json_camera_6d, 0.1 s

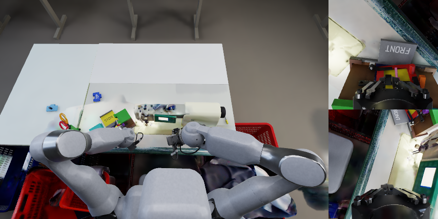R 47 162 990, -24 20 95, -28 -95 13, 0. L -281 148 1130, -30 4 95, -74 62 -26, 14. Camera 1171, -2 -44 -90
{"right": {"position": [0.047, 0.162, 0.990], "rotation": [-0.930, 0.237, -0.282, -0.283, -0.950, 0.134], "gripper": 0.000}, "left": {"position": [-0.281, 0.148, 1.130], "rotation": [0.601, 0.785, 0.154, -0.740, 0.618, -0.264], "gripper": 0.014}}

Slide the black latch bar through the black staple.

{"right": {"position": [0.047, 0.162, 0.990], "rotation": [-0.930, 0.237, -0.283, -0.283, -0.949, 0.135], "gripper": 0.000}, "left": {"position": [-0.280, 0.148, 1.131], "rotation": [0.603, 0.783, 0.152, -0.737, 0.620, -0.269], "gripper": 0.000}}
